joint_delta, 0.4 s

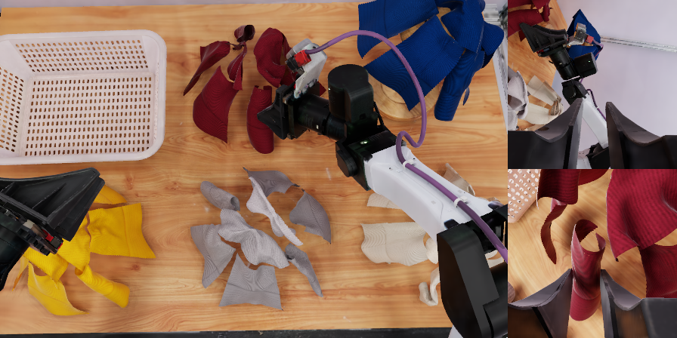R joints 21 119 74 18 -30 6, 475 -29 100, 54 74 -39, 67 -66 -33, 27. L joints -2 46 52 -20 25 -84, 277 194 352, 86 -46 -22, 19 -10 98, 23. Camera 149 1 823, 28 0 -96, -2 -100 0

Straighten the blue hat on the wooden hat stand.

R504509489512490491473 L500500500500500500501
